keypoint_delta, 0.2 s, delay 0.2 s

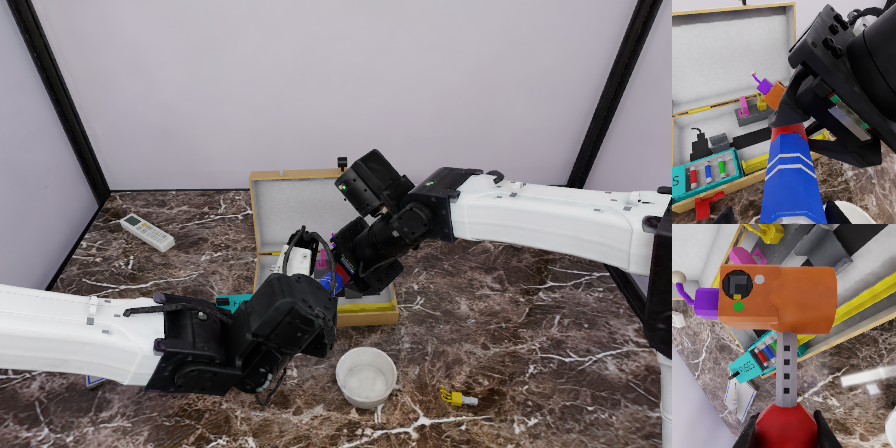R 3 519 491, -45 83 33, 63 55 -55, 30. L -35 490 413, 30 46 83, 95 -7 -30, 54. Camera 663, -1 65 76, 100 1 0

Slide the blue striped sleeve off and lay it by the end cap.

R500500500508506493492493507 L506491502503496501503500501
